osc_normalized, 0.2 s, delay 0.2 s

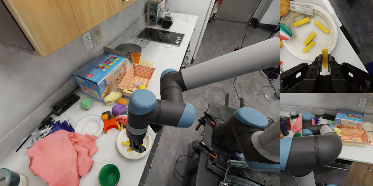R 449 303 112, 8 12 -99, -81 59 0, 12. Camera 342 486 685, 26 -62 -74, -92 -39 0

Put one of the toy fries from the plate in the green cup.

[0.060, 0.210, -0.023, -0.062, 0.028, 0.155, 1.00]
